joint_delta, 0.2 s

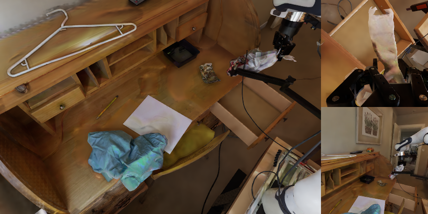R joints -42 24 -13 -90 3 99 -95, 358 -484 409, -18 18 -97, -63 73 26, 40. Camera 308 364 1054, 35 -38 -86, -74 -67 0

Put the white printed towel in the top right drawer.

R483477488446510518482460
